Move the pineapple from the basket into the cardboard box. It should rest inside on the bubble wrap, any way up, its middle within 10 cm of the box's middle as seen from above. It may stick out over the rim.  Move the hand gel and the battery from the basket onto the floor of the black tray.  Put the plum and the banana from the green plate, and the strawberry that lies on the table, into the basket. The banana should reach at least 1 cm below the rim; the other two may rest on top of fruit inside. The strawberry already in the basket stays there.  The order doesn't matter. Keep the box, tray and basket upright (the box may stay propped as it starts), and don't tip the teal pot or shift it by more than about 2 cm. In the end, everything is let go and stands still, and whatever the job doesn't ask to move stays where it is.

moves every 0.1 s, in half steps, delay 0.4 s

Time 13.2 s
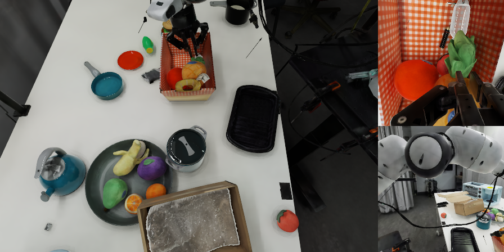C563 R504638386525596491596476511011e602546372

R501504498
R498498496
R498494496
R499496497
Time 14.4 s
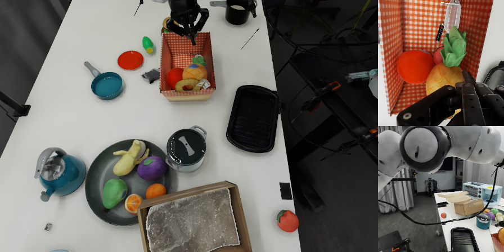C563 R504628386525596491596476512000e604542372

hold
hold
hold
hold
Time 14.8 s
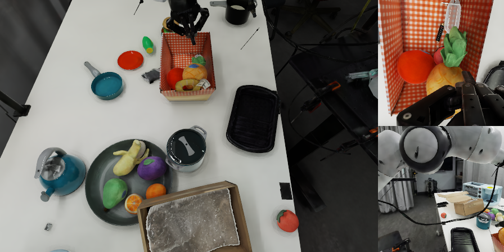C563 R504628386525596491597476512000e604542372

R502514501500506500519
R501528503499514497519
R499544504498520496530
R497556505498524496520
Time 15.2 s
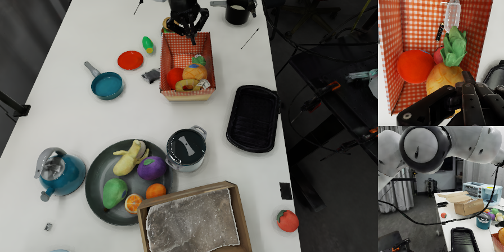C563 R504628386525596491597476511000e604543372

R493562503495526497530
R487562501496526499521
R485562497494522501526
R484564495495518504517
